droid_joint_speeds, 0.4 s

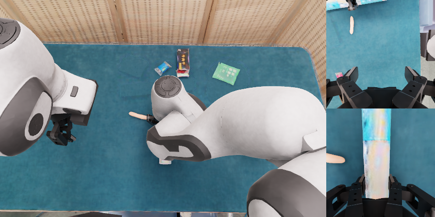R joints 7 25 22 -134 -23 156 -3, 432 23 31, 1 0 -100, 12 -99 0, 37. L joints -1 -41 -1 -153 0 111 46, 326 244 312, -2 1 -100, -100 3 2, 85. Camera 169 8 872, 36 3 -93, 12 -99 1

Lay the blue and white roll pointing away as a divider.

[-0.02, -0.02, 0.03, 0.01, 0.04, -0.03, -0.03, 0.22, -0.02, 0.12, 0.03, -0.02, -0.04, 0.15, 0.04, 0.47]
